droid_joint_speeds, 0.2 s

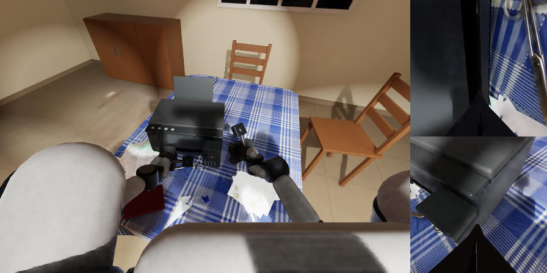R joints 17 21 -18 -129 2 42 -9, 525 -44 146, 76 43 -49, 49 -87 -1, 0. L joints -3 49 -34 -106 -49 20 -15, 549 196 71, 79 -15 -60, -59 11 -80, 0. Torso joints 673. Base. Camera 65 58 666, 70 0 -71, 0 -100 0

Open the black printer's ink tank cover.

[0.08, 0.02, -0.04, 0.08, -0.06, -0.12, 0.03, 1.00, 0.00, 0.00, 0.00, 0.00, 0.00, 0.00, 0.00, 1.00, 0.000, 0.000, 0.000, 0.00]
